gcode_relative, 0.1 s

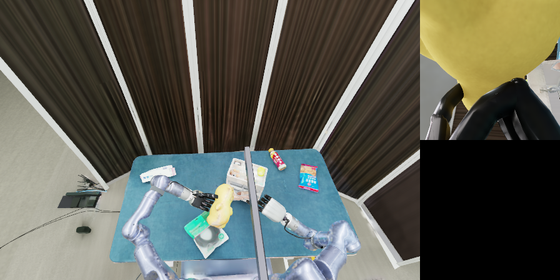R 325 -125 333, 34 81 -48, 0 51 86, 97, tips -22 72 135, -27 154 137, -33 83 83, -47 78 71, -63 78 62. L 373 36 299, 6 -97 22, 17 -20 -96, 67, tips 17 83 125, 30 138 139, 35 82 82, 45 77 65, 61 80 55. Camera -57 69 1289, 63 -1 -78, -4 -100 -3

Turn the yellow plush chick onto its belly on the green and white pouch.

T1 G91 G1 X0.9 Y5.5 Z3.1 A-0.3 B-1.0 C1.0 S97.0
T2 G91 G1 X-1.8 Y-3.4 Z2.1 A-1.6 B0.6 C0.3 S22.0
